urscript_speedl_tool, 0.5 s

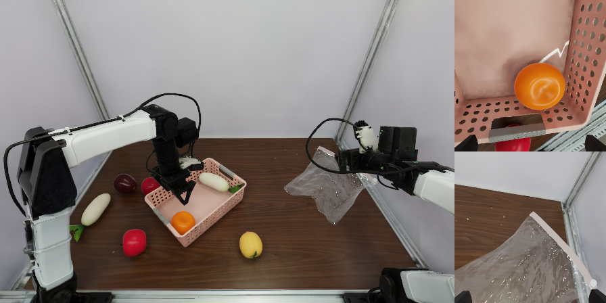R 402 444 534, 2 49 87, 99 -15 6, 95. L -154 508 427, 7 99 -15, 70 -15 -70, 90. Camera 651, 0 63 78, 100 0 0

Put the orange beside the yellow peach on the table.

speedl(in_tool([0.000, 0.000, 0.000, 0.00, 0.00, 0.00]), a=5) # right
rq_move(0) # right
speedl(in_tool([0.000, 0.013, -0.001, -0.03, 0.00, 0.08]), a=5) # left
rq_move(13) # left
